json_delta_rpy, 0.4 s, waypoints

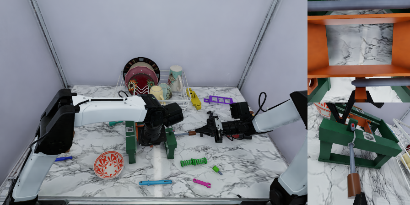R 288 -195 91, 12 94 -32, 92 1 38, 0. L 234 12 84, 27 4 -96, 14 -99 0, 12. Camera -186 11 652, 77 -1 -64, 0 -100 2

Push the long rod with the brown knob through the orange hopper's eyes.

{"right": {"position": {"x": -3.4, "y": -2.9, "z": -8.0}, "rotation": {"roll": -1.0, "pitch": -0.5, "yaw": -1.2}}, "left": {"position": {"x": 0.0, "y": -0.1, "z": -0.1}, "grip": 0.00}}
